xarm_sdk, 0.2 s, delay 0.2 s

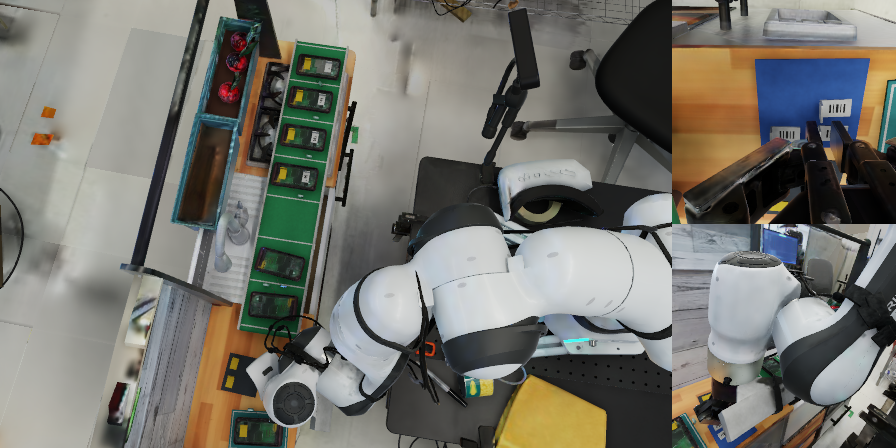R 568 287 39, 17 1 -99, -7 100 0, 15. Camera 455 201 1291, 5 -24 -97, -98 -19 0
arm.set_servo_cartesian([568.1, 287.3, 39.0, 179.8, 9.6, -176.1])
arm.set_gripper_position(144)

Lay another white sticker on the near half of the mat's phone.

arm.set_servo_cartesian([570.9, 288.2, 38.6, 179.8, 9.9, -176.1])
arm.set_gripper_position(140)
